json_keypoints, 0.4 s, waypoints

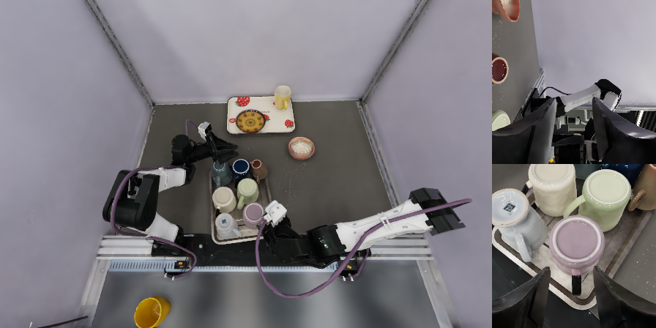R 63 -17 138, 67 63 -39, 68 -74 -2, 48. L 308 86 209, 37 -93 -1, 2 -1 100, 41. Camera -108 18 852, 48 3 -88, 0 -100 -4
{"right": {"points": [-17.9, -92.4, 184.4, 39.6, 8.4, 138.5, 85.9, -42.1, 136.8]}, "left": {"points": [264.3, 197.3, 210.8, 308.9, 85.4, 239.7, 307.8, 85.8, 178.8]}}

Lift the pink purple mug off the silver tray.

{"right": {"points": [-14.3, -95.5, 102.7, 42.9, 4.4, 54.7, 89.4, -45.3, 54.7]}, "left": {"points": [264.3, 197.3, 210.7, 308.8, 85.4, 239.3, 307.8, 85.9, 179.1]}}
